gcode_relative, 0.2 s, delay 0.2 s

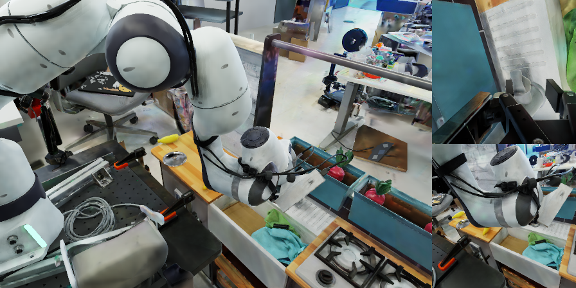R 655 -249 83, 53 -7 -84, -81 22 -54, 39. Camera 67 -587 743, 51 63 -59, 78 -63 0

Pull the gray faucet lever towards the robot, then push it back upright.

G91 G1 X0.4 Y0.0 Z-0.4 A0.0 B0.0 C0.0 S38.8
